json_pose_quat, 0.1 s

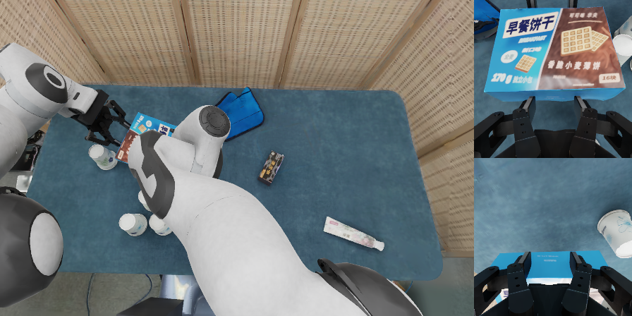R 538 204 139, 12 47 -87, -97 24 -1, 50. L 576 361 153, -10 -47 -88, -97 25 -2, 50. Camera 251 -3 873, 36 1 -93, 8 -100 2
{"right": {"position": [0.538, 0.204, 0.139], "rotation": [0.199, -0.599, 0.760, 0.152], "gripper": 0.050}, "left": {"position": [0.576, 0.361, 0.153], "rotation": [0.188, 0.589, -0.769, 0.159], "gripper": 0.050}}

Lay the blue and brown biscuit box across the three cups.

{"right": {"position": [0.490, 0.206, 0.169], "rotation": [0.199, -0.617, 0.743, 0.164]}, "left": {"position": [0.514, 0.346, 0.167], "rotation": [0.200, 0.624, -0.737, 0.166]}}
